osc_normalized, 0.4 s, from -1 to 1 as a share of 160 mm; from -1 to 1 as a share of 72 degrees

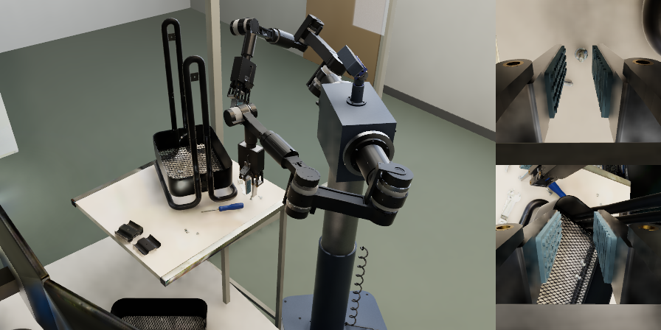R 404 -167 305, 25 62 -74, 61 49 62, 25. L 360 -20 43, -1 -1 -100, 70 -71 0, 20. Camera 539 1559 1251, -9 -82 -56, -99 10 0

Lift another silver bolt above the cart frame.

[0.000, 0.000, 0.000, 0.000, 0.000, 0.000, 0.36, 0.001, -0.012, -0.019, 0.000, 0.000, 0.000, 0.50]
